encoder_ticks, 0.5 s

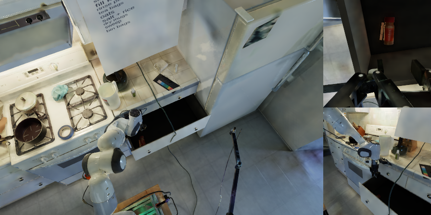R joints -13 45 -19 -101 27 142 141, 560 -331 -132, 2 4 -100, -14 -99 -4, 47. Camera -61 -250 1436, 42 -20 -89, -43 -90 0
1902,2562,1828,900,2355,3665,3647,47

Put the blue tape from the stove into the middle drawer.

2046,2331,1790,718,2260,3628,3706,48
